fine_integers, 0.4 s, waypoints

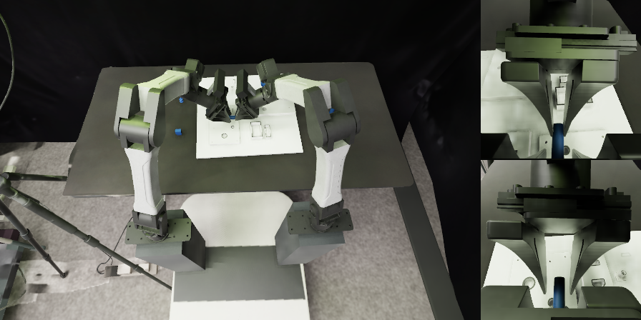R 381 -18 62, 7 81 -58, 100 -9 0, 11. L 383 20 60, -9 -83 -56, -100 9 3, 31. Camera -192 2 830, 46 -2 -89, -6 -100 -1
38053,-1840,6240,-17271,-15838,-8940,1147,38301,1966,6046,15522,-16709,8009,3073

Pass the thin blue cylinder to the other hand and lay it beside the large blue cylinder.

38053,-1841,6240,-17278,-15830,-8931,0,38497,1938,6538,15578,-16879,8153,2985
